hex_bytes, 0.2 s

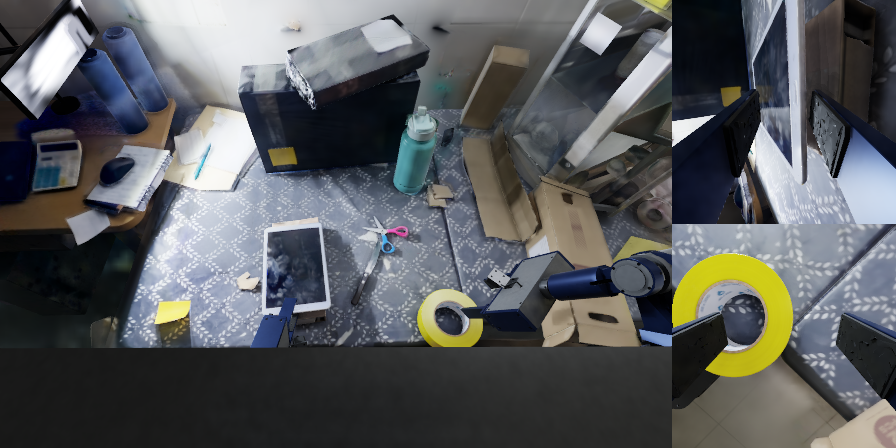R 316 673 237, -24 94 24, 70 0 71, 85. L -98 695 216, 12 46 88, 1 89 -46, 37. Base. Head 0 57. Camera 776, 0 84 54, 100 0 0

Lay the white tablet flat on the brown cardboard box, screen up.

80080080080080080000181387F7797F489887B962800800800800800
